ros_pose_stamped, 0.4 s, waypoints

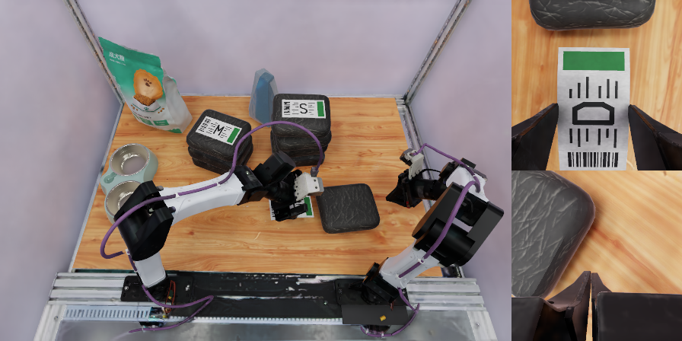R 272 -393 72, 45 59 -67, 59 -76 -27, 0. L 224 -86 106, 9 -68 -73, -100 -9 -3, 69. Camera -156 6 947, 51 2 -86, 2 -100 -1
right_pose: {position: {x: 0.2723, y: -0.3925, z: 0.0721}, orientation: {x: -0.880, y: -0.247, z: -0.325, w: 0.242}}
right_gripper: {position: 0.0000}
left_pose: {position: {x: 0.2244, y: -0.0857, z: 0.1060}, orientation: {x: 0.683, y: -0.630, z: 0.282, w: 0.238}}
left_gripper: {position: 0.0686}

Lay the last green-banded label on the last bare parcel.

right_pose: {position: {x: 0.2723, y: -0.3926, z: 0.0721}, orientation: {x: -0.881, y: -0.246, z: -0.324, w: 0.242}}
left_pose: {position: {x: 0.2488, y: -0.2206, z: 0.1214}, orientation: {x: 0.685, y: -0.622, z: 0.320, w: 0.206}}
left_gripper: {position: 0.0502}
